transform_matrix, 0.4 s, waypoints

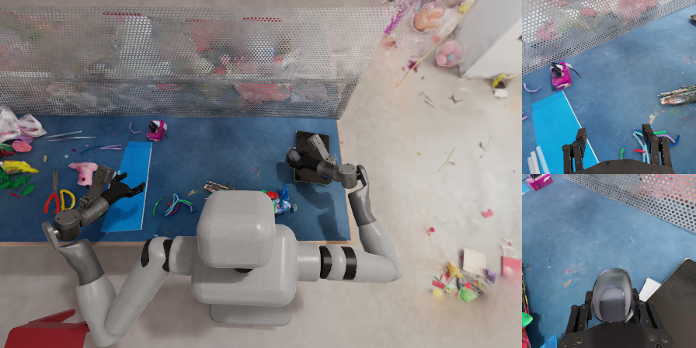R 429 -159 129, 50 69 -53, 74 -65 -15, 47. L 261 426 245, 75 -34 -57, -41 -91 -1, 72. Camera -47 -30 1192, 35 0 -94, 4 -100 1
right matrix: 0.448 0.744 0.496 0.429 0.318 -0.651 0.689 -0.159 0.836 -0.151 -0.528 0.129; gripper: 0.047
left matrix: 0.516 -0.413 0.751 0.261 -0.239 -0.911 -0.337 0.426 0.823 -0.006 -0.569 0.245; gripper: 0.072

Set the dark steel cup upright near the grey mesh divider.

right matrix: 0.414 0.799 0.437 0.514 0.351 -0.583 0.733 -0.019 0.840 -0.150 -0.522 0.120; gripper: 0.041
